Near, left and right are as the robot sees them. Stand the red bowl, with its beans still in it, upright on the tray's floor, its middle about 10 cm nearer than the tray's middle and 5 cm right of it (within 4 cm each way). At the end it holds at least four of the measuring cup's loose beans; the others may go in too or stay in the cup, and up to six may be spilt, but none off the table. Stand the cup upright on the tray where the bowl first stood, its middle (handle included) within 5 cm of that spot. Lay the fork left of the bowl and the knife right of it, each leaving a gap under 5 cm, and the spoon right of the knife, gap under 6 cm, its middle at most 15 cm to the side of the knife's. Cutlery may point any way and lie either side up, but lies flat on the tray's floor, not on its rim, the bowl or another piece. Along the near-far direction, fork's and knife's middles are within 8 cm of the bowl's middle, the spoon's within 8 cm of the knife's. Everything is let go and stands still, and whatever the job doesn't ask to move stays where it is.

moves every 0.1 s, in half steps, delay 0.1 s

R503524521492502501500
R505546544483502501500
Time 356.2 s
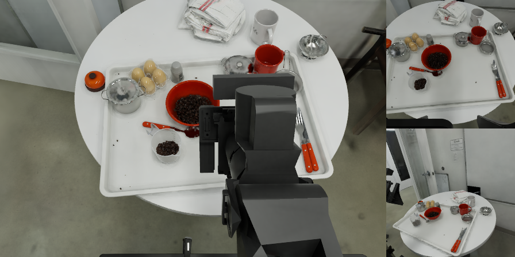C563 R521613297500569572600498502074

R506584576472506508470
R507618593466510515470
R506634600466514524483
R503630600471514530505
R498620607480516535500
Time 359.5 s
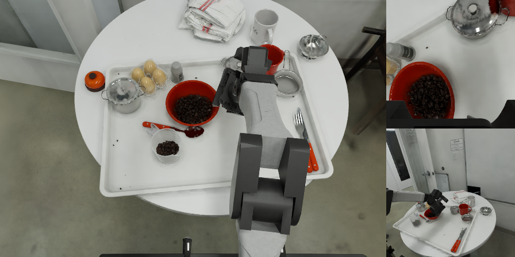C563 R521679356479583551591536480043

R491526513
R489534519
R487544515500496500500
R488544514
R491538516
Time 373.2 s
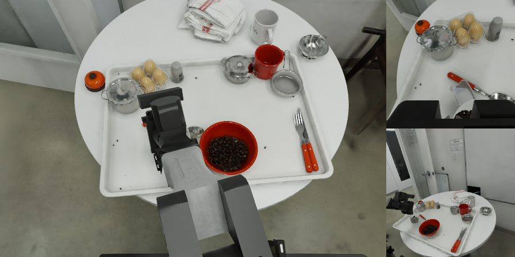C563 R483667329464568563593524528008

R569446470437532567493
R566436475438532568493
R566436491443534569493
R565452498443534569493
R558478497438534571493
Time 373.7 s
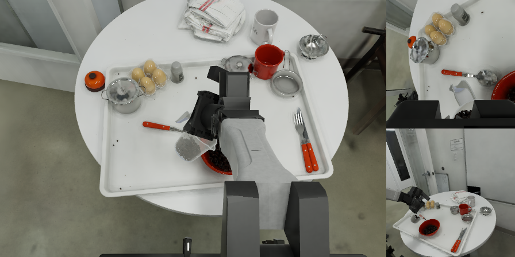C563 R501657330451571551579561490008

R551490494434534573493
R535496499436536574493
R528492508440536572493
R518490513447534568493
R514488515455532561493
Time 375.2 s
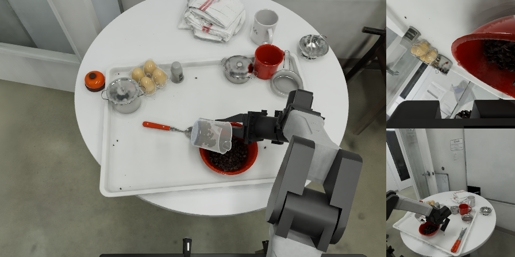C563 R517663337419545538487549414008

R515472510503506515493
R513476509504504511493
R513480509506502508493
R512482508508502507493
R513484506507502504493
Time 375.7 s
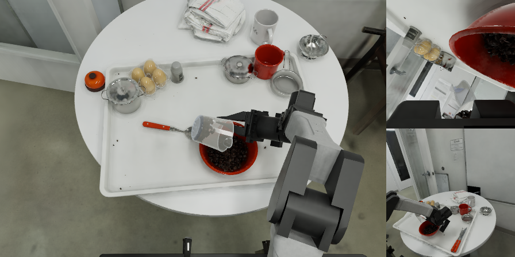C563 R518661338418542538483546413008

R509490505506502502493
R505494504
R500496503
hold
hold
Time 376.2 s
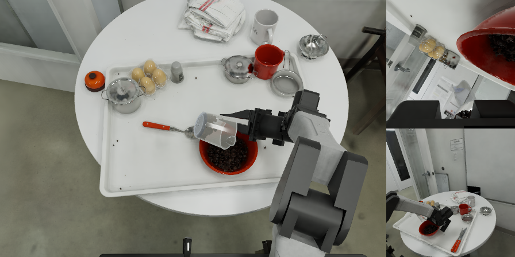C563 R519660338418540540481548414008

hold
R493494499512492492493
R487488500526486483493
R483480501545476470493
R483474501558468458493
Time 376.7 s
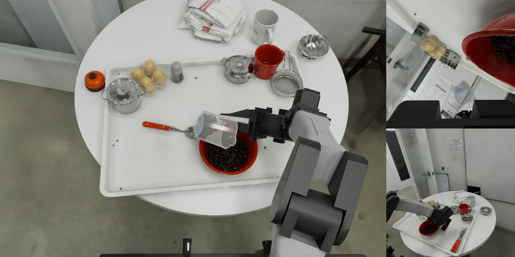C563 R519659339418539541486557419008

R478470504569462448493
R472470505572460444493
R468472509574458442493
R470468516576458439493
R474464530579456439493
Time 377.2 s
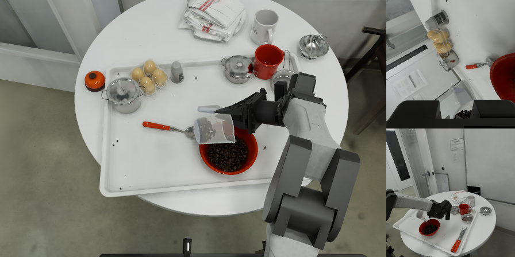C563 R515658341420544540521584450008

R476464537581458437493
R475470544581458437493
R476484546578458438493
R477490551578456438493
R480498557578456438493
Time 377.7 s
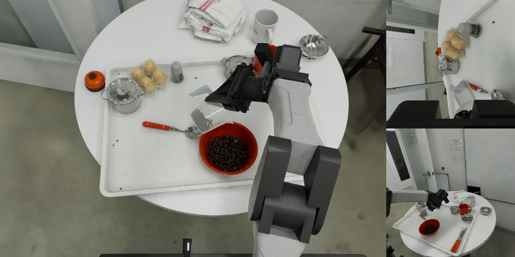C563 R509653350424549543556583505008

R481520552572458438493
R484550547566460438493
R487570542562460437493
R491570547568458437493
R496558547575458435493
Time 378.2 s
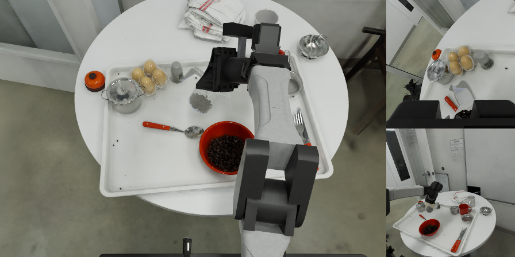C563 R504656358428553545569551551008

R499544547580458435493
R502550534576458436493
R506538526573460437493
R509520529563468449493
R512506535552478461493
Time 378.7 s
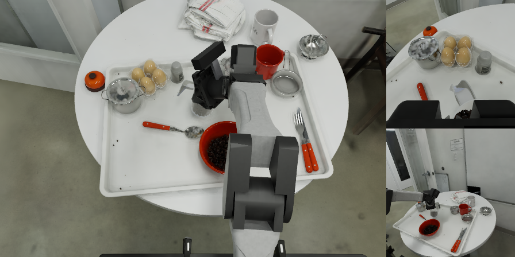C563 R502675358432559544560511579008

R514502536538486472493
R514514530524492478493
R510526519514496483493
R509538511507498485493
R512546508503500487493
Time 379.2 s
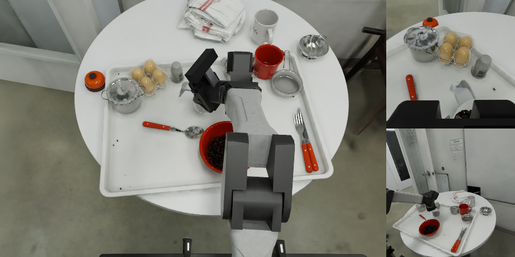C563 R503677361433558547555496583008

R516550506500502487493
R515538507502502489493
R514522512505502488493
R511508515506500490493
R508506515506500490493
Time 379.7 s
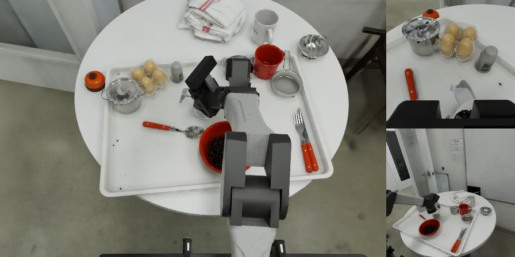C563 R503682360433560545555498583008

R509508513506500490493
R508510509505500488493
R508512507504502490493
R506510505502502494493
R505504504
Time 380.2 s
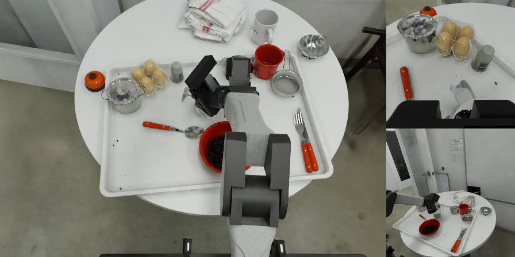C563 R505683362436561547555494583008

hold
hold
hold
hold
hold
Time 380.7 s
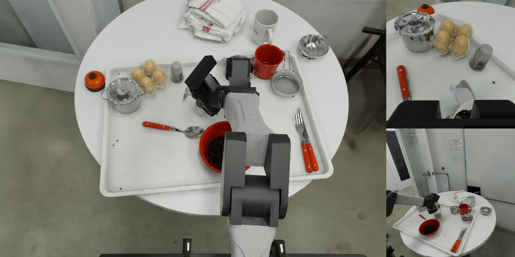C563 R505683362437561548556493583008

hold
hold
hold
R497502497499500502540
R497502497500500500540
R498502496499500502535
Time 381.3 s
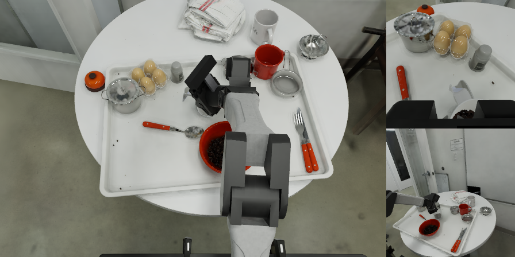C563 R505682363437561548556492583035

R498504493497500500514
R497504492
R498504490
R499504492
R499504492
R491478495500498500500
R483454498504496501500
R484424497508496499500
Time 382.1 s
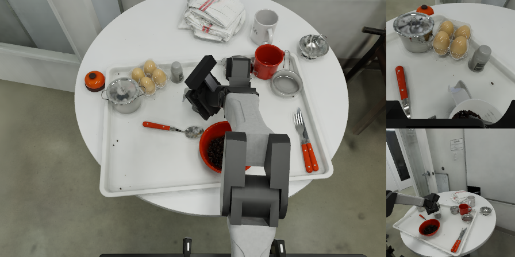C563 R505683362437561548555493583049

R486392498513496500500
R489364501517498496500
R493350505521498494500
R476386488512494476500
R458436466500490457500
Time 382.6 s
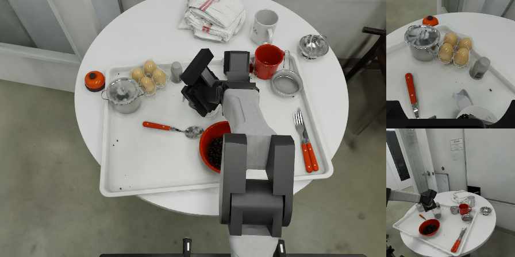C563 R502669361437559550554487583049

R441496443487480433486
R435536428477474417485
R444552428477470419500
R463562439481470428506
R494586452479480448500
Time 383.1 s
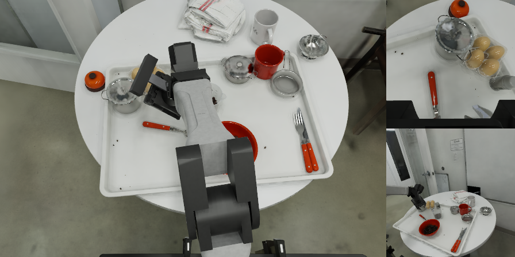C563 R482671350456583534529477593034

R517598465479490463500
R533566483486498477500
R530524499493500486500
R518488513502500491500
R512476523507500495500
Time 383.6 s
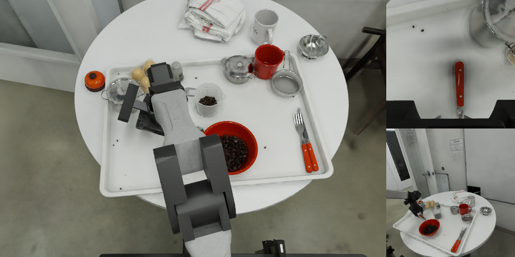C563 R483686343468592522521485597034

R513480519505502497500
R511484515
R511488512
R510494506
R509500502
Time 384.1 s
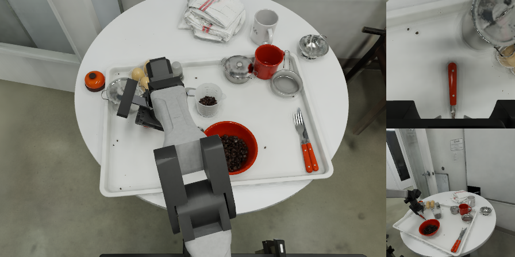C563 R484683345469592524521482596034

R507502498
hold
hold
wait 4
R485518505500496500500
R472534511
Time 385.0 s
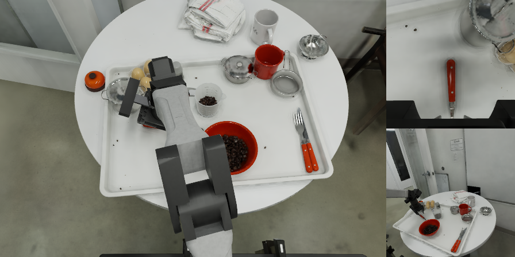C563 R485683346469592524522482596034

R468546512500494500500
R471554506
R475548502
R478538504
R486528507
